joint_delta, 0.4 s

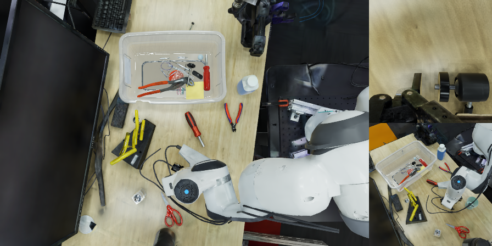R joints 17 34 -1 -121 2 155 -46, 534 158 11, -2 -1 -100, -85 52 1, 82. Camera 544 3 1029, 0 -5 -100, -100 2 -1

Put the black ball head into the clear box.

R497500503495502517502460
